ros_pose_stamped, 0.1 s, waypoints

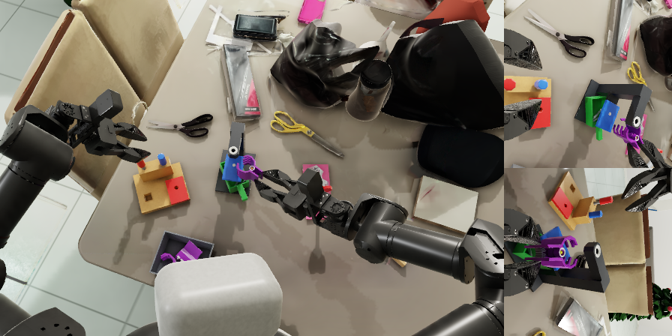R 484 -55 130, 54 73 -42, 80 -59 0, 21. L 528 247 184, 24 -56 -79, -93 -38 -1, 39. Camera 32 -48 1164, 42 2 -91, 7 -100 1
right_pose: {position: {x: 0.4845, y: -0.0548, z: 0.1298}, orientation: {x: -0.752, y: -0.380, z: -0.481, w: 0.242}}
right_gripper: {position: 0.0210}
left_pose: {position: {x: 0.5281, y: 0.2474, z: 0.1842}, orientation: {x: 0.785, y: -0.528, z: 0.270, w: 0.178}}
left_gripper: {position: 0.0392}

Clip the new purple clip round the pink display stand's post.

right_pose: {position: {x: 0.4811, y: -0.0572, z: 0.1308}, orientation: {x: -0.751, y: -0.382, z: -0.480, w: 0.243}}
right_gripper: {position: 0.0000}
left_pose: {position: {x: 0.5283, y: 0.2474, z: 0.1844}, orientation: {x: 0.787, y: -0.528, z: 0.267, w: 0.177}}
left_gripper: {position: 0.0401}
